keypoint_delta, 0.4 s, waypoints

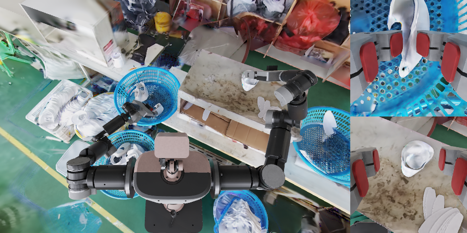R 455 831 709, 0 74 67, 100 0 0, 106. L -169 1359 774, 29 87 41, 69 11 -71, 20. Camera 1028, 0 88 47, 100 0 0

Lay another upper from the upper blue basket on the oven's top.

R500500500505500500496500500 L500501500508503487494502504
